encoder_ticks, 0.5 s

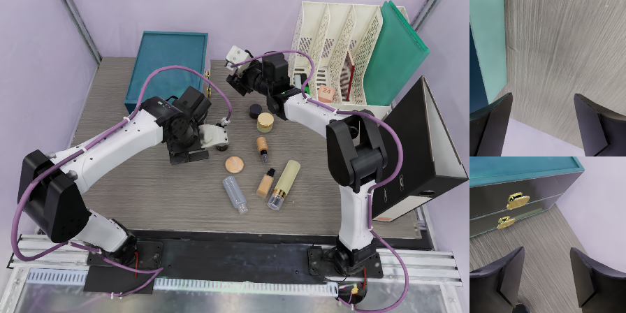R joints 28 121 89 18 -18 -34, 534 19 176, 67 71 -23, 71 -52 48, 55. L joints -36 87 71 -57 -9 44, 278 172 136, 33 -4 -94, -93 -21 -32, 69. Camera -128 7 834, 48 1 -88, 4 -100 1
2367,3424,3063,2252,1842,1661,55,1641,3036,2856,1401,1941,2553,69

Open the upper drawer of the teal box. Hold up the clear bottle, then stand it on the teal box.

2357,3488,3078,2340,1736,1474,56,1532,3093,2895,1344,2006,2732,69
